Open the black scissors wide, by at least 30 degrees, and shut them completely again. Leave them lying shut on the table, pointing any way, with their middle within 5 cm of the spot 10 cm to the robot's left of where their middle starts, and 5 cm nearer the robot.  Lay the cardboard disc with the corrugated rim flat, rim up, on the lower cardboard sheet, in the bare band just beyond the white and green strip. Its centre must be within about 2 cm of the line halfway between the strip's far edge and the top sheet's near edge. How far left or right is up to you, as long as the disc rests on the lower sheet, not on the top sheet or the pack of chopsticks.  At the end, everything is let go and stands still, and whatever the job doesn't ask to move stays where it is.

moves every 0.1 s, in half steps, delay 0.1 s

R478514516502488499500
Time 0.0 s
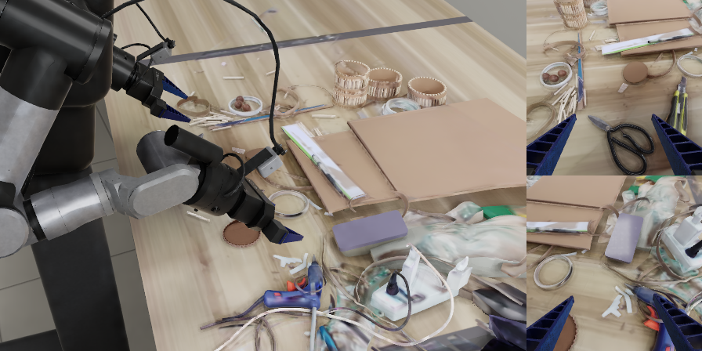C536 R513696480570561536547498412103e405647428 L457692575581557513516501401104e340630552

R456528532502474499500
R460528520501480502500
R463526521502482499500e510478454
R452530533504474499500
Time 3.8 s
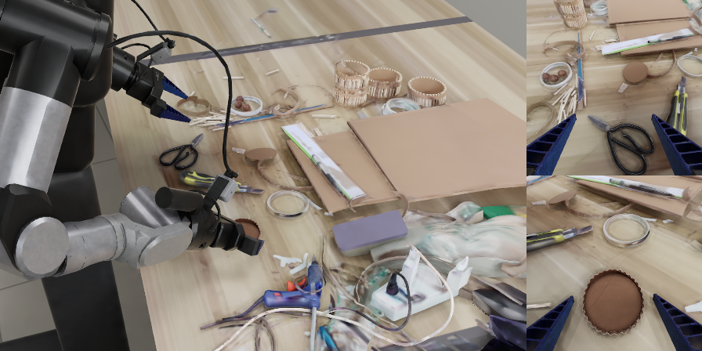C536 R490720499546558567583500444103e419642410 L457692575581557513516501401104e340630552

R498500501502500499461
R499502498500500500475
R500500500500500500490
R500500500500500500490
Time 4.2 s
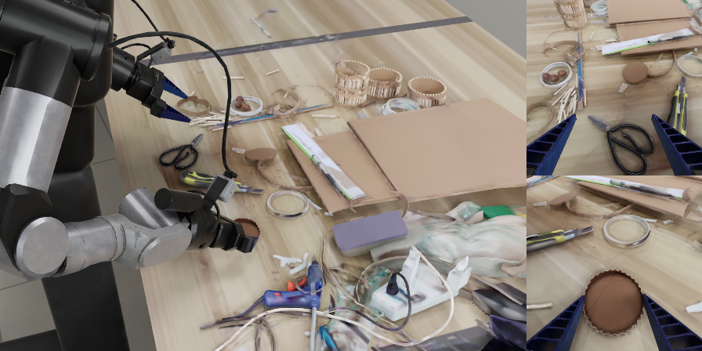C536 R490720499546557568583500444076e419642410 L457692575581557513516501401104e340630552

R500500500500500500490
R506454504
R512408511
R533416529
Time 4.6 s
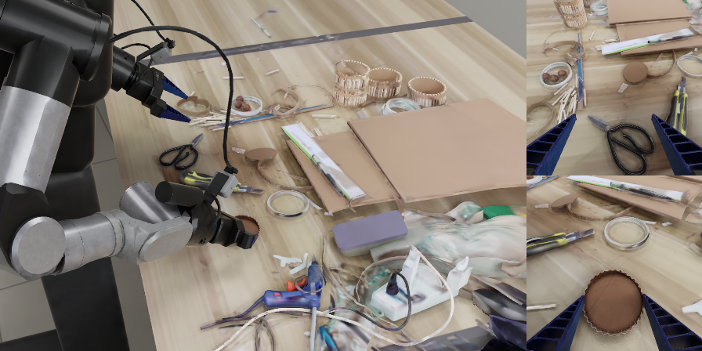C536 R491711500545558568583500444076e419643411 L457692575581557513516501401104e340630552

R546452542
R552468548
R555478549
R555490551
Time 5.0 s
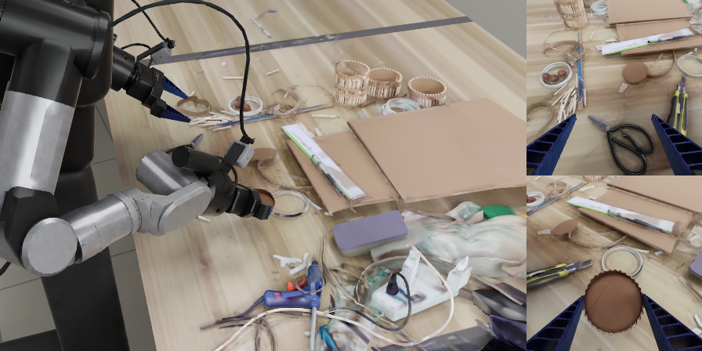C536 R500704509546557568583500444076e424647416 L457692575581557513516501401104e340630552

R555498549
R534498531
R534500531
R545504540
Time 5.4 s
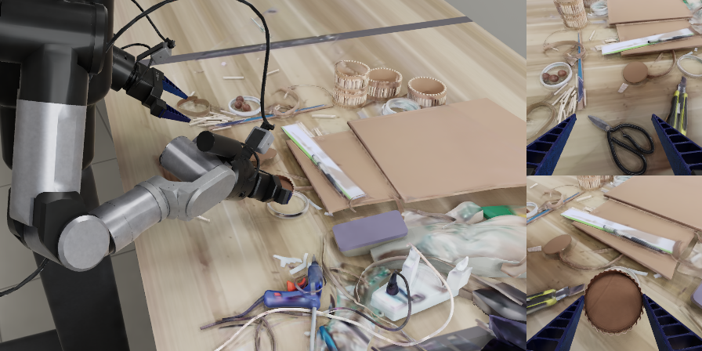C536 R509704517546558568583500444076e432652424 L457692575581557513516501401104e340630552

R555496551
R534500531
R536500530
R545502540
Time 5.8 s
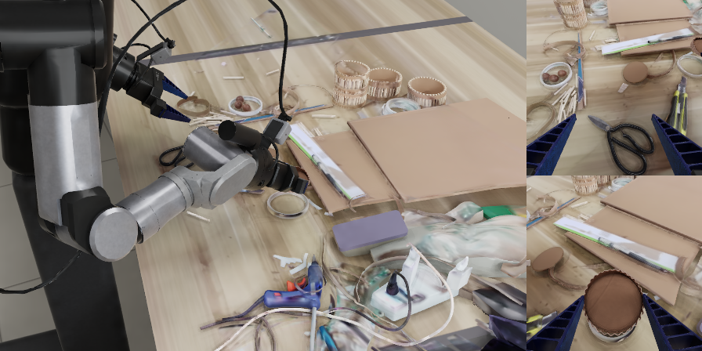C536 R517704524546558568583500444076e441654431 L457692575581557513516501401104e340630552

R555496551
R534500531
R534500531
R546502542
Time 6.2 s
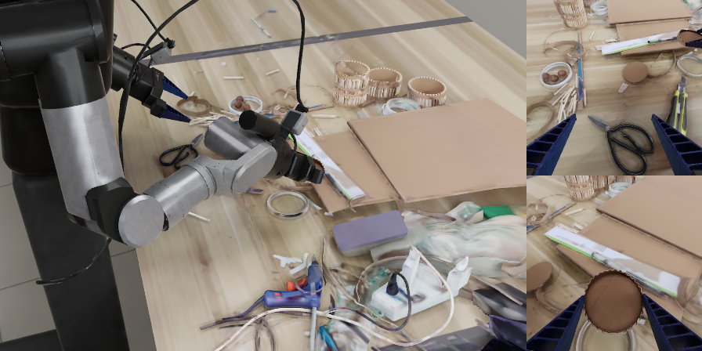C536 R526704532546557568583500444076e450655439 L457692575581557513516501401104e340630552

R555496551e566486539
R536498530e548486518
R534500531
R544504542
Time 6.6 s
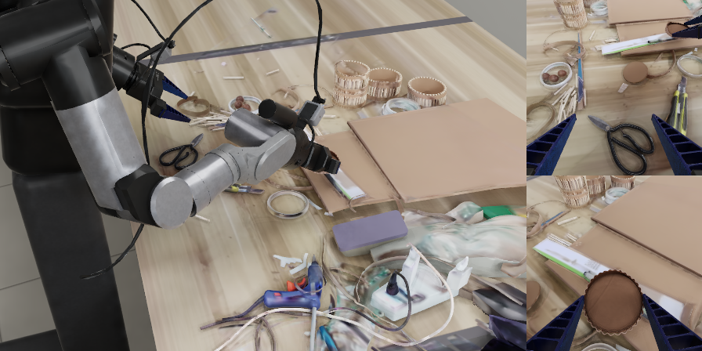C536 R535704540546558568583500444076e459652446 L457692575581557513516501401104e340630552

R553498552
R534500531
R534500531e542476526
R543504540e553466537
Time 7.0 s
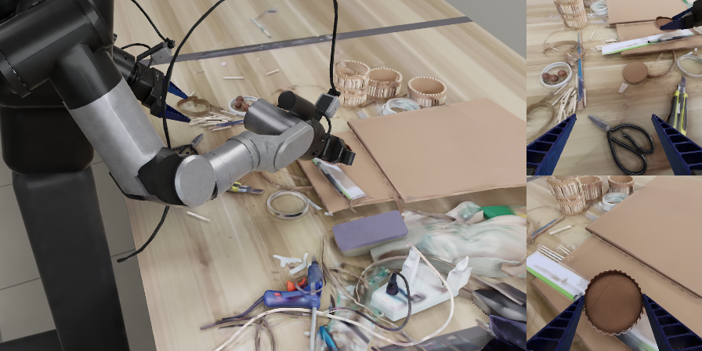C536 R543704549546557568583501444076e468648455 L457692575581557513516501401104e340630552

R548500543
R534504531
R521514518
R512526511
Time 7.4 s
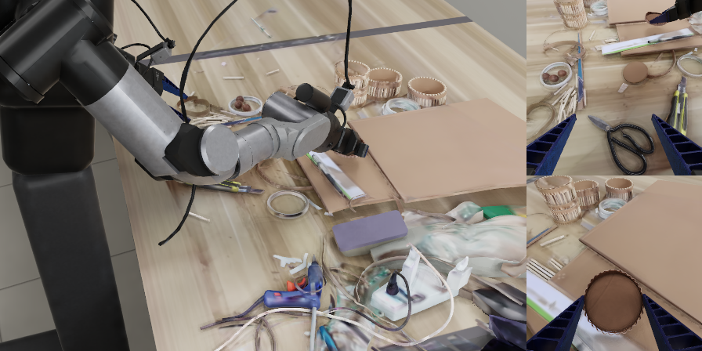C536 R551705556546557568583500444076e475643462 L457692575581557513516501401104e340630552

R508528506
R506520506e517482513
R506516506e518482511
R507514502
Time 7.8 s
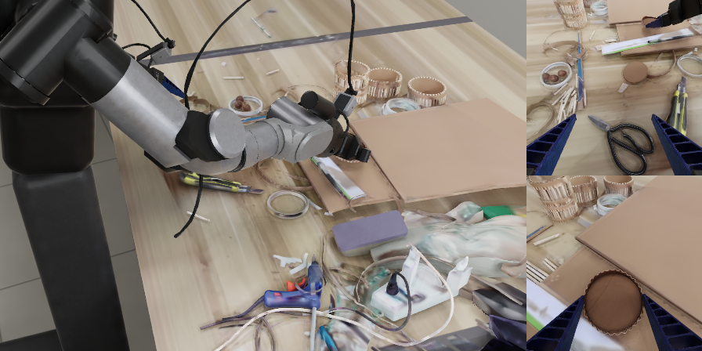C536 R552709557546557568583501444076e477640466 L457692575581557513516501401104e340630552

R504514501
R504512505
R504510505
R505508503
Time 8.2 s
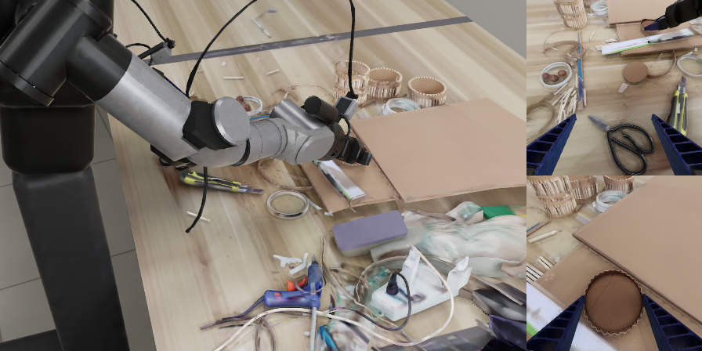C536 R553712558546557568583500444076e479638469 L457692575581557513516501401104e340630552

R503506501
hold
hold
hold
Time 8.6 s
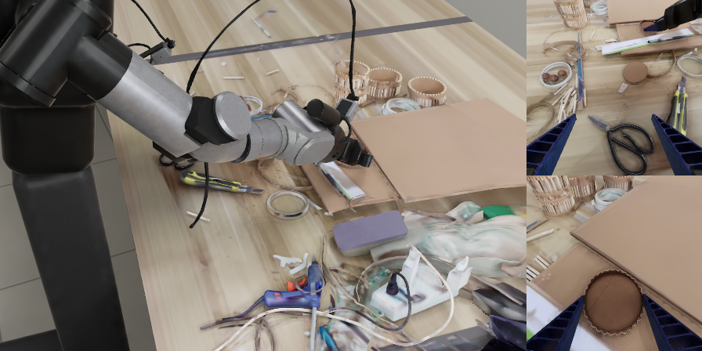C536 R553713558546557568583500444076e479637471 L457692575581557513516501401104e340630552

hold
R500502500
R497506499
R497504499500500500515
R498502501500500500515
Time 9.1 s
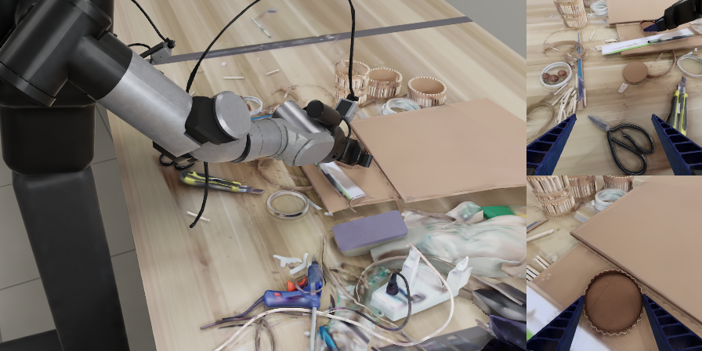C536 R553713558546557568583500444079e479637471 L457692575581557513516501401104e340630552

R500502500500500500510
hold
hold
hold
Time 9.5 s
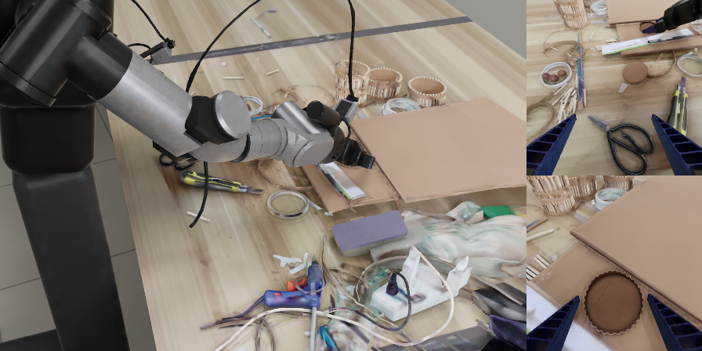C536 R553713558546557568583500444089e479638469 L457692575581557513516501401104e340630552

hold
R491462486
R480422473
R467412452
R453426442
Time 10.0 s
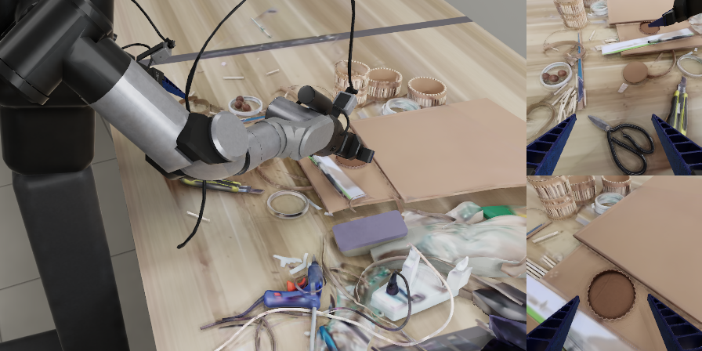C536 R550702552546557568583500444089e477641458 L457692575581557513516501401104e340630552

R468468460
R489488491
hold
hold
